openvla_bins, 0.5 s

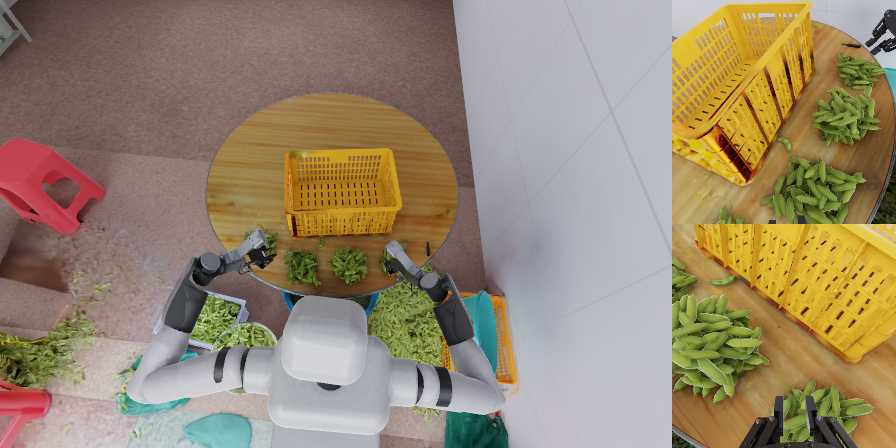R 194 126 1295, -40 -25 88, 75 -64 16, 19. L -225 100 1215, 56 -10 82, 51 82 -25, 19. Camera 1309, 2 -51 -86

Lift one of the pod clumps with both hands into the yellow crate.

123 129 129 129 124 107 64 149 130 138 129 131 145 64
